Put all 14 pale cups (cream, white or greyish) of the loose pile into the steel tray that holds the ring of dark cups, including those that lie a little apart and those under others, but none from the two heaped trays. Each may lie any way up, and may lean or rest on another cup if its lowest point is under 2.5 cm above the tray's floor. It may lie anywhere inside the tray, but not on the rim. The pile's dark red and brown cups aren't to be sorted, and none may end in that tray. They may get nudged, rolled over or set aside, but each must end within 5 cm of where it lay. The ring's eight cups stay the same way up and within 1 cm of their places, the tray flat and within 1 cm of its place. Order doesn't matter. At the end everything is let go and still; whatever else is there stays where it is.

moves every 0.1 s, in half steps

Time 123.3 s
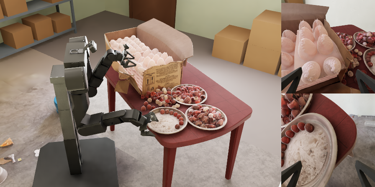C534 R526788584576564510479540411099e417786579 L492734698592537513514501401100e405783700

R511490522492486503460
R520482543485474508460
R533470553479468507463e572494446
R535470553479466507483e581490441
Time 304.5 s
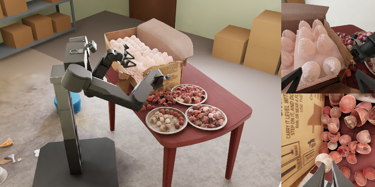C534 R526777674493590542546540421013e498731583 L492734698592537513514501401100e405783700

R494496445500500502500
R491496436500500502500
R499506449
R498508453e500492454
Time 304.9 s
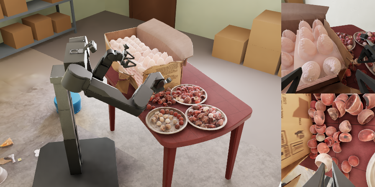C534 R527776663493591541545540420013e498731574 L492734698592537513514501401100e405783700

R493504447e500490445
R501506423496498499500
R508508443
R498508453
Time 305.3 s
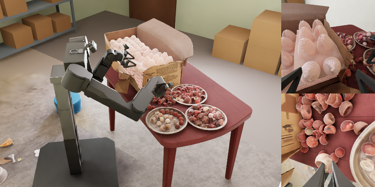C534 R527776651492591541543541419012e498730561 L492734698592537513514501401100e405783700

R491506452498498502500
R494508430
R502514444
R497512449e492486456
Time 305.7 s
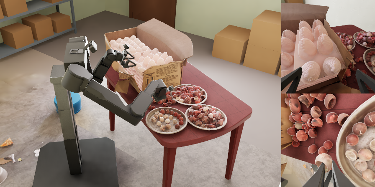C534 R527776640491591541542540419012e496728552 L492734698592537513514501401100e405783700

R493506449500500502500e491482452
R501508423
R506508444
R499510451
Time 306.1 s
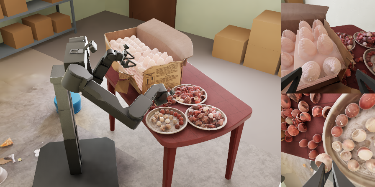C534 R529776628492591540541539418012e494726543 L492734698592537513514501401100e405783700

R493508449498498502500
R496510429
R500514443495504503500
R497512451e487484466
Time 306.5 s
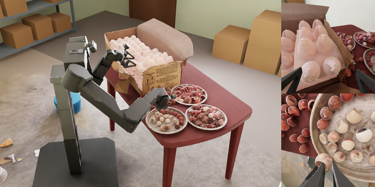C534 R528776618491591539541539418012e490724534 L492734698592537513514501401100e405783700

R495508449e485480462
R503510420494500501500
R507510438494504501500
R503514450
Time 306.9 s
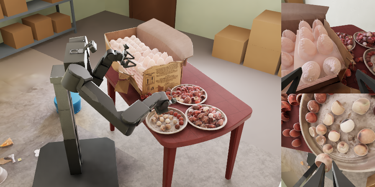C534 R529776607492592539540539417012e486721527 L492734698592537513514501401100e405783700

R500516445498500502500
R503522424495506503500
R503524438495506505500
R499540465495504505500
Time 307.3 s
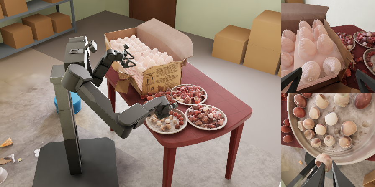C534 R529778596491592538540538417012e482719521 L492734698592537513514501401100e405783700

R498548486e500504502
R494554485e500506502
R492552483495500505500
R496538483
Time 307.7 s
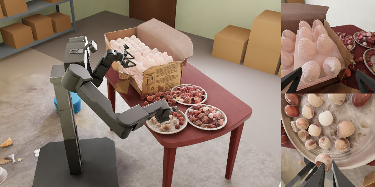C534 R530783595491592539540539417012e482719521 L492734698592537513514501401100e405783700

R494538487495502503500
R493536491
R493536493
R493536495
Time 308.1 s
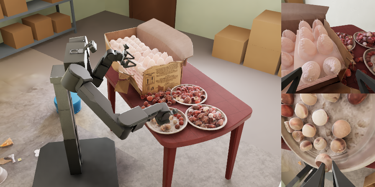C534 R530786593491592539539539417012e482720521 L492734698592537513514501401100e405783700

R492536499
R492536499
R492530499
R492524501
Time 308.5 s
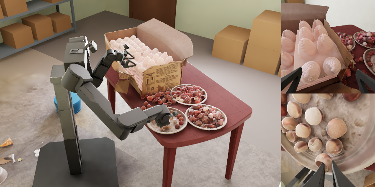C534 R530789592491592538538538416012e482721521 L492734698592537513514501401100e405783700

R492520503
R491518505497498504514
R493514507499498504513
R497508508500498502510
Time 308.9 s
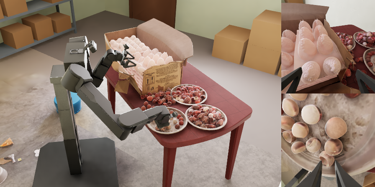C534 R530791592490592537538538416024e482722522 L492734698592537513514501401100e405783700

R497504504
hold
hold
hold
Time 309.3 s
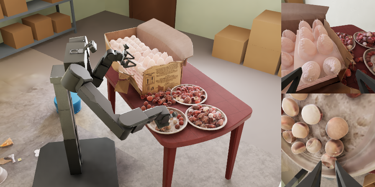C534 R529791592490592537539538416024e482722522 L492734698592537513514501401100e405783700

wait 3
R507474507
R512450512
R515438538
R511436566505500495500
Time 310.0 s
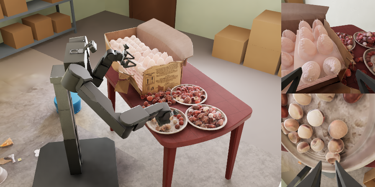C534 R531786595490593535536536414024e484720523 L492734698592537513514501401100e405783700

R498452568
R496466572504496499510
R502476571500500500510
R500478583500498498507
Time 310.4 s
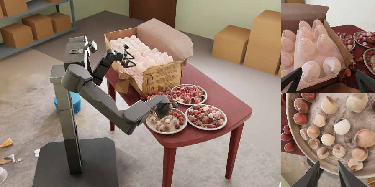C534 R530783608489593536536537414033e489721531 L492734698592537513514501401100e405783700

R501482563
R501488553500500498500
R502492557
R499488581500500500500
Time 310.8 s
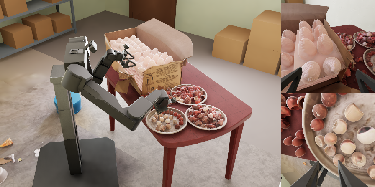C534 R528782620488593535535537414034e493723539 L492734698592537513514501401100e405783700

R500488561
R505490553
R507492553
R504492571498502500500
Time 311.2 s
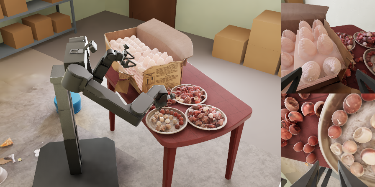C534 R528783630488593535534537413034e496724548 L492734698592537513514501401100e405783700

R500488561
R504488555498502498500
R509492554496506497500
R508492570
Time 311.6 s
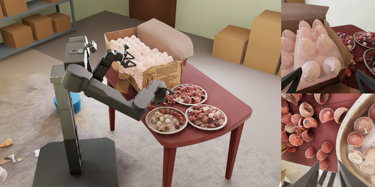C534 R527782642487593533532536412034e499725559 L492734698592537513514501401100e405783700

R502488561
R505490551500502500500
R513490552
R513488568498504500500
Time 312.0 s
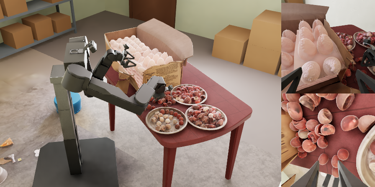C534 R526782654486593533532536412034e501725571 L492734698592537513514501401100e405783700

R504486561
R504494555498502500500
R511504548496504499500
R513504550496506497500
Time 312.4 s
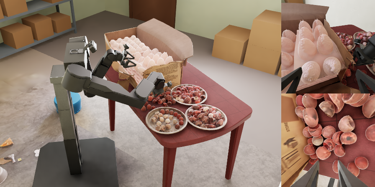C534 R525783668486594532531535412034e501724585 L492734698592537513514501401100e405783700

R505496549
R508494527
R515504510
R513510506
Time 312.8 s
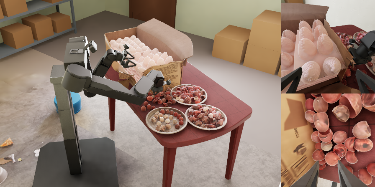C534 R525784674487594532530535411034e500724592 L492734698592537513514501401100e405783700

R507512511
R500512512
R499514508
R499516504
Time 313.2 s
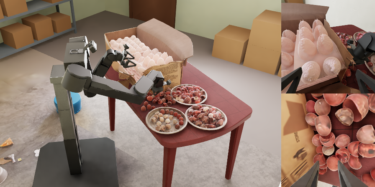C534 R525786676487594532530534411034e499725594 L492734698592537513514501401100e405783700

R501514504
R501512508
R501508506
hold
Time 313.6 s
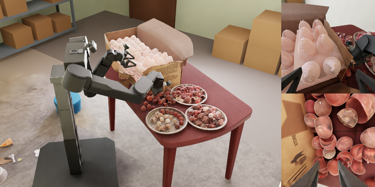C534 R525788677487594532530534411034e499726596 L492734698592537513514501401100e405783700

hold
hold
hold
R497512508
R494524517
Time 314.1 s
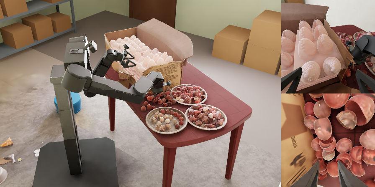C534 R526790678488594532530534411034e498726597 L492734698592537513514501401100e405783700

R490528513
R494524503
R506512483
R510506473
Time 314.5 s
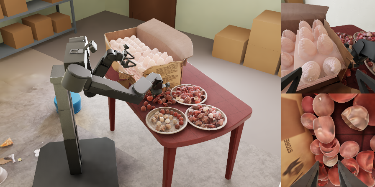C534 R524793680487594532531535411034e497728599 L492734698592537513514501401100e405783700

R507504479
R509504481
R506504485
R505506493
R502508498
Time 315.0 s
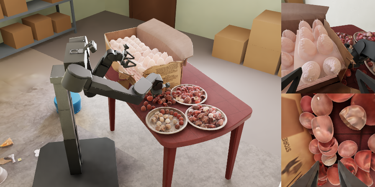C534 R524793679487594532531535412034e497728598 L492734698592537513514501401100e405783700

R499510504
R502510500
R497512504
R497512508
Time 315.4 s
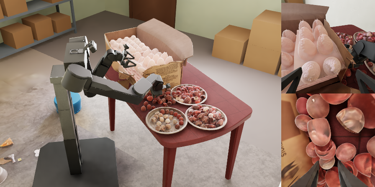C534 R525795679488594532530534411034e497729599 L492734698592537513514501401100e405783700

R497514506
R498510502
R498504500
hold
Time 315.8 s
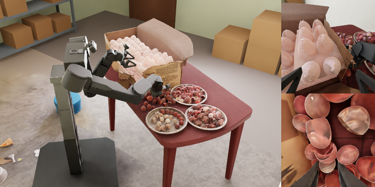C534 R525796679487594532530534411034e496729600 L492734698592537513514501401100e405783700

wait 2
R500502500500500502495
R500502500500500502495
R500500500500502502492
R500500500500500500492
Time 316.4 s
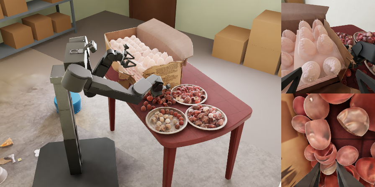C534 R525797679487594532530534411028e496729600 L492734698592537513514501401100e405783700

R498498502500500500492
R498498502500500502492
R498498502500500500495
R500498502500500500506
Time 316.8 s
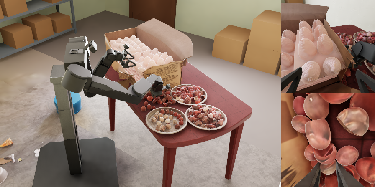C534 R525797679487594532530534411027e496729600 L492734698592537513514501401100e405783700

R504482503
R508464503
R508448501
R508434499
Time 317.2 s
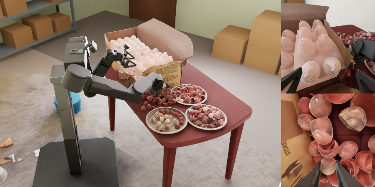C534 R525793679486594530529533410027e497727600 L492734698592537513514501401100e405783700

R505434493
R508438483
R515458482
R516476488
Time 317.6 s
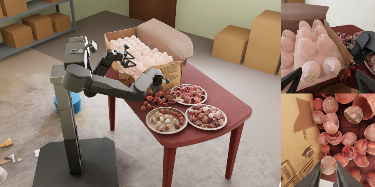C534 R524784679487594531531533411027e499723597 L492734698592537513514501401100e405783700

R511488493
R509490491
R511492491
R511492491
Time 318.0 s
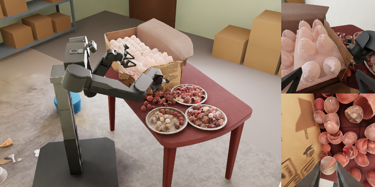C534 R524783679487594531531534411027e499723597 L492734698592537513514501401100e405783700

R511494491
R507494495
R504494499
R502494500
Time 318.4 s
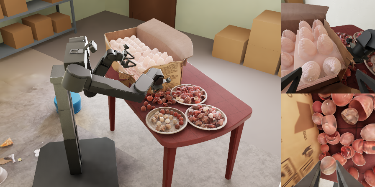C534 R525783678487594532530534411028e500723596 L492734698592537513514501401100e405783700

hold
hold
hold
R500500470
R498500441
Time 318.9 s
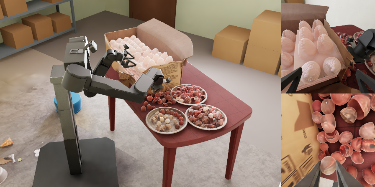C534 R525782677487594532531534411028e500723595 L492734698592537513514501401100e405783700

R502504444
R498504445
R485502445
R481502437
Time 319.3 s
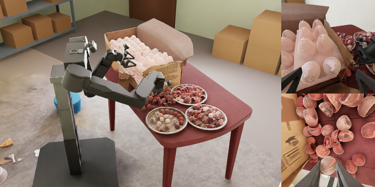C534 R526781663488594532531534411028e501723580 L492734698592537513514501401100e405783700

R493504422
R491502424
R487498432
R487498432
